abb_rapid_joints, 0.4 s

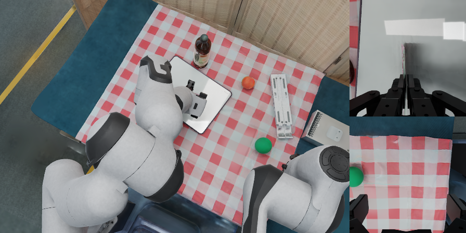R joints 0 -41 1 -154 -1 112 44, 326 -253 301, -1 -2 -100, -100 -2 1, 85. L joints -56 36 53 -137 59 202 -36, 548 133 52, 50 1 -87, -87 -3 -50, 2. Camera 116 -18 1188, 27 13 -95, 45 -89 0
T_ROB_R: MoveAbsJ [-0.1,-41.1,0.6,-153.9,-0.9,112.2,44.3], vmax, fine, tool0;
T_ROB_R: g_MoveTo 85.0;
T_ROB_L: MoveAbsJ [-56.5,35.8,52.6,-137.0,58.9,201.5,-35.9], vmax, fine, tool0;
T_ROB_L: g_MoveTo 2.4;

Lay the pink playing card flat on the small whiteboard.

T_ROB_L: g_MoveTo 42.4;
